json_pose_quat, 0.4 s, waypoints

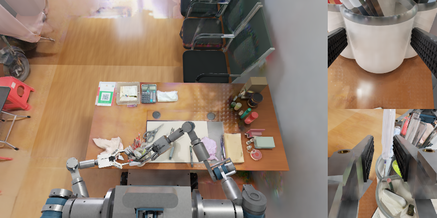R 258 98 142, -45 75 -49, 86 52 1, 23. L 298 182 51, 25 -91 -34, -96 -27 0, 74. Camera 55 -37 1365, 41 0 -91, 1 -100 0
{"right": {"position": [0.258, 0.098, 0.142], "rotation": [0.436, -0.422, -0.754, -0.251], "gripper": 0.023}, "left": {"position": [0.298, 0.182, 0.051], "rotation": [0.347, 0.651, -0.496, 0.458], "gripper": 0.074}}

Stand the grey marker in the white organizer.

{"right": {"position": [0.297, 0.031, 0.198], "rotation": [0.355, -0.412, -0.807, -0.230], "gripper": 0.036}, "left": {"position": [0.298, 0.181, 0.051], "rotation": [0.348, 0.651, -0.496, 0.457], "gripper": 0.055}}
